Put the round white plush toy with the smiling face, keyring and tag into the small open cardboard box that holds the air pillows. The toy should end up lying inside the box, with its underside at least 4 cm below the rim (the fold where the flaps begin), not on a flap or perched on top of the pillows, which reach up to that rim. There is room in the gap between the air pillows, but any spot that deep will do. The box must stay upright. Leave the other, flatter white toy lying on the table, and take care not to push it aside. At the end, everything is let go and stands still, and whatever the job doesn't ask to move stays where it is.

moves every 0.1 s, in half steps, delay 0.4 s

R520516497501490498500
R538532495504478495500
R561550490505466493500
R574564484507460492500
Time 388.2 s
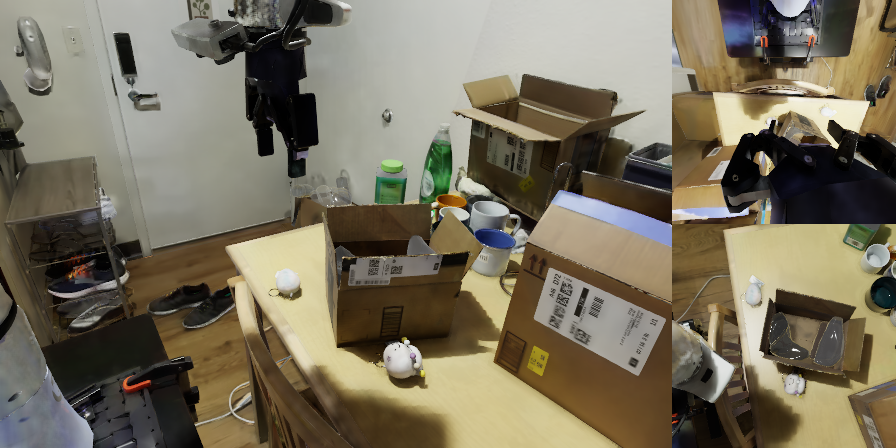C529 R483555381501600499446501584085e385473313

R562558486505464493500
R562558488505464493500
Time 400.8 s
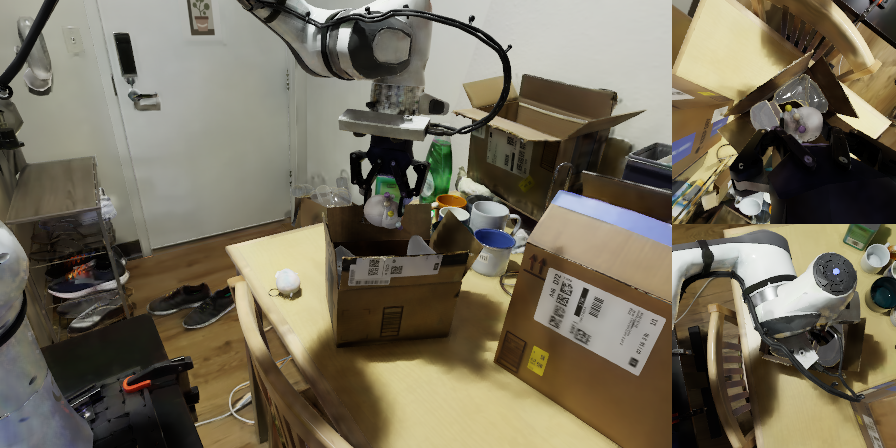C529 R525589419496599488410502544058e436481360

hold
hold
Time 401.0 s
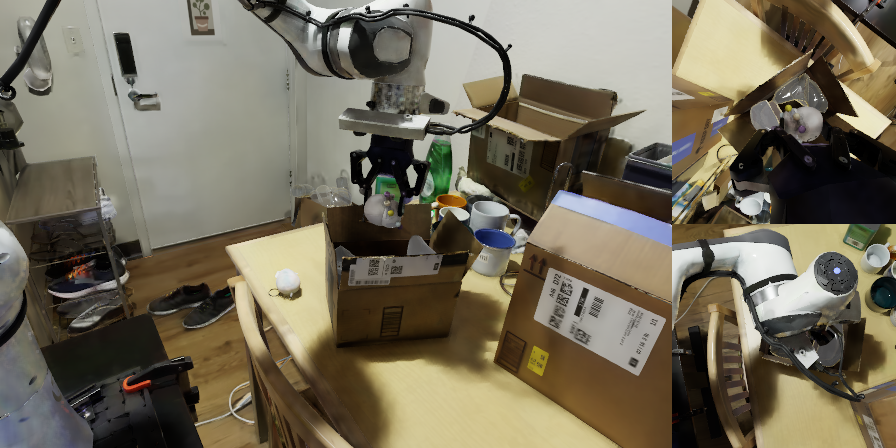C529 R525588419495599488411501545058e436481361

hold
hold
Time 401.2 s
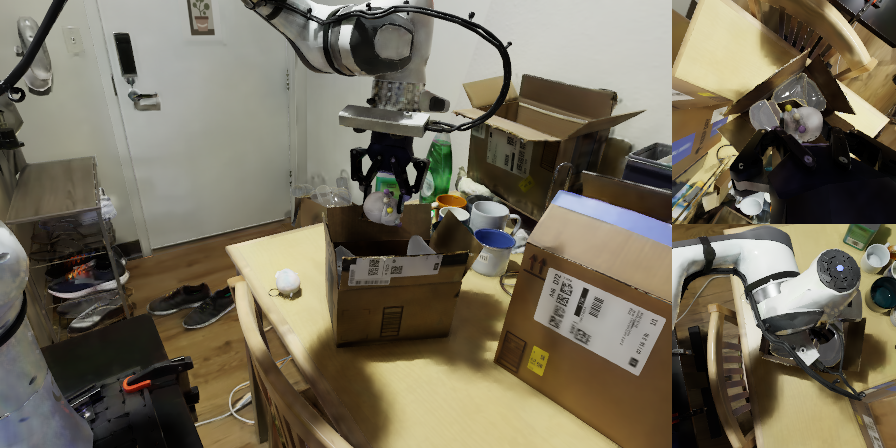C529 R524588420494599487411500546058e436482361

hold
hold
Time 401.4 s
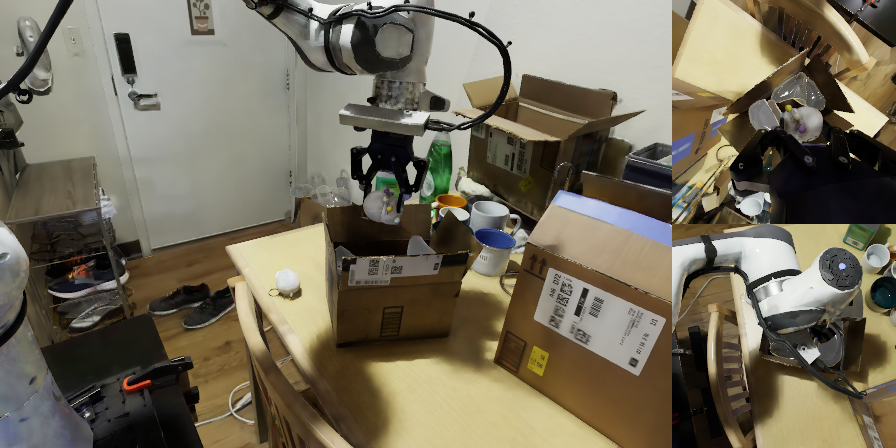C529 R525588420494599487411500546058e437482362

hold
hold
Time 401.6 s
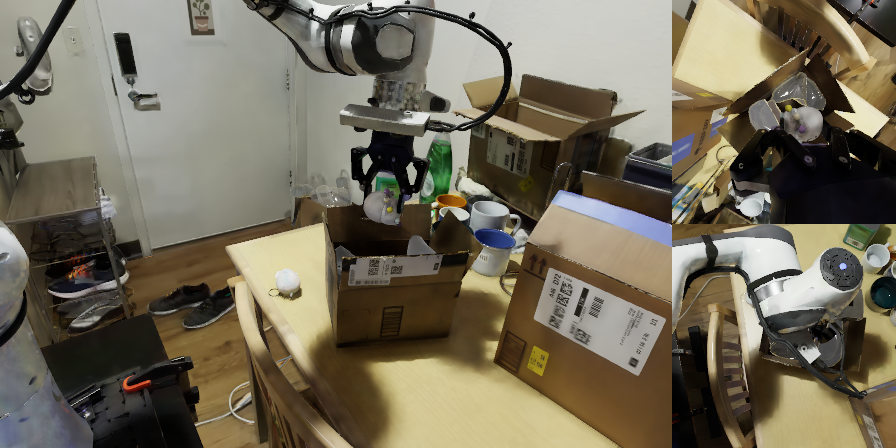C529 R525588420494599487411500546058e437482362

R497522503
R495544507
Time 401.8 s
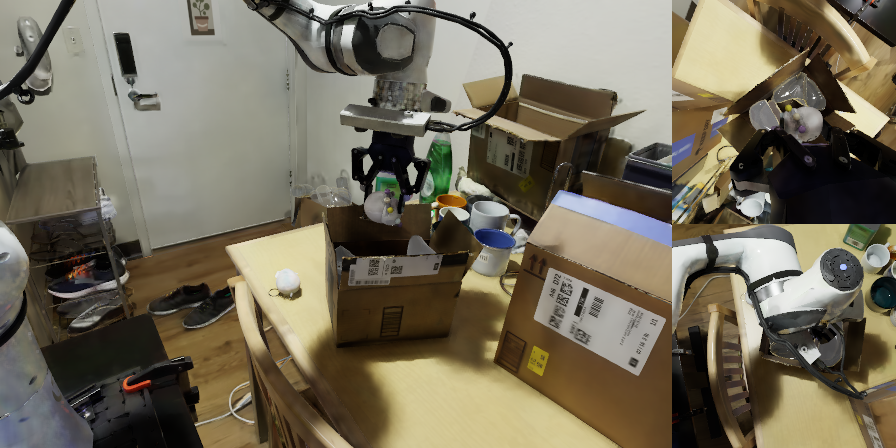C529 R525588420494599487412500547058e437482362

R495574507
R497596508
R500586506
R501590504
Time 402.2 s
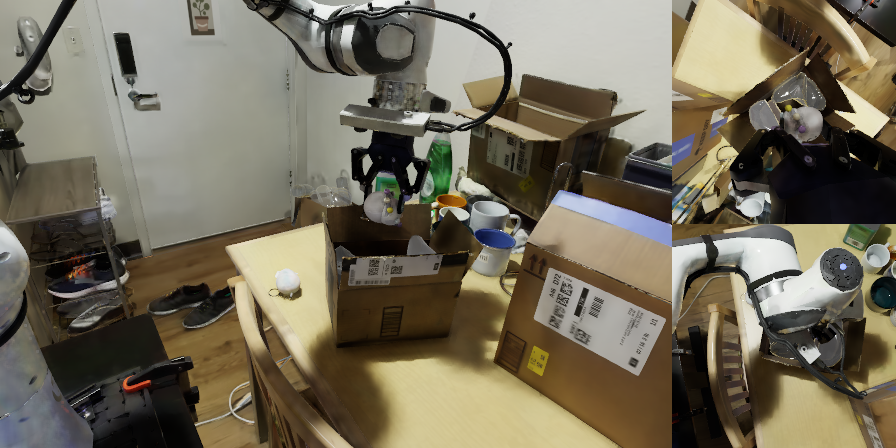C529 R524589420493599487412500547058e437483363

R502590505
R501574504505496498490
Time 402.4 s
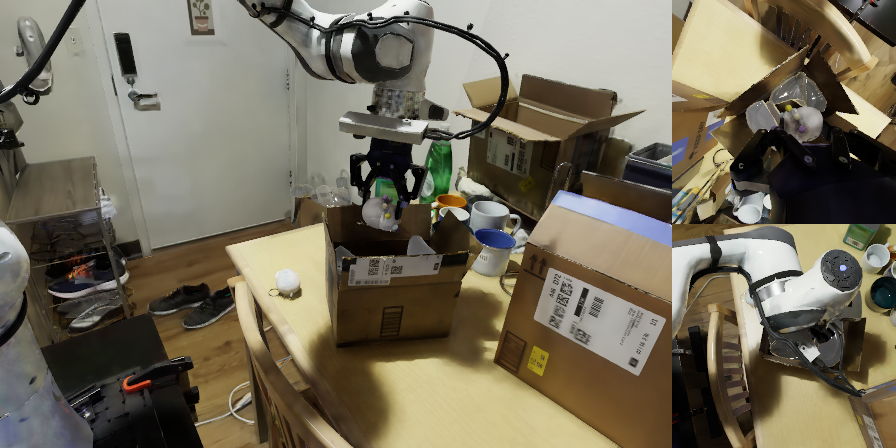C529 R524595421492599486412500547058e438484365

R501580503505496498490
R504586501505496498490
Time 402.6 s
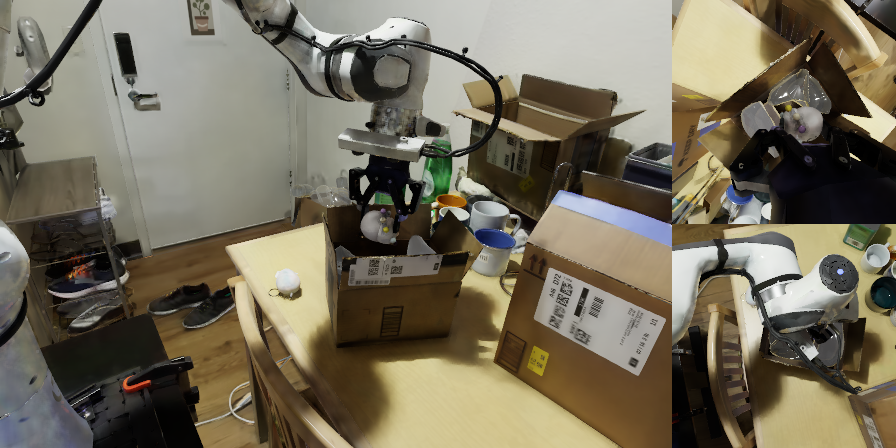C529 R524601421492599485412500547058e439486367

R504572501507496498490
R504580499507496498490
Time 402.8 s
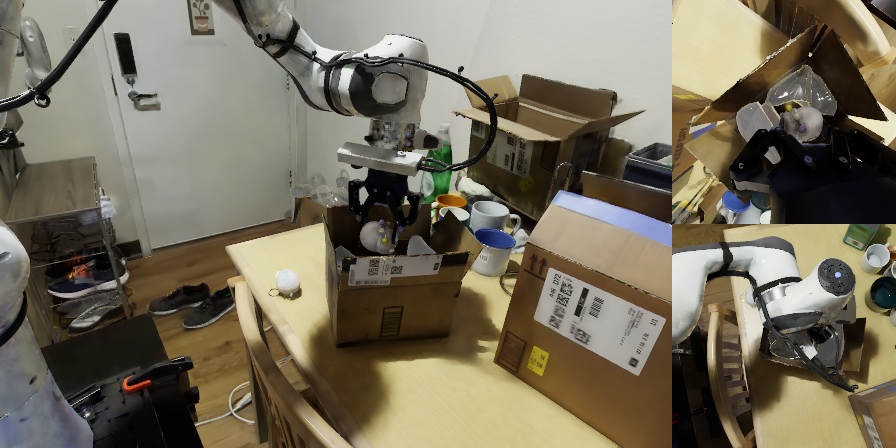C529 R524607421492599485412500547058e441488369

R504580501507496498490
R502566501506496500490
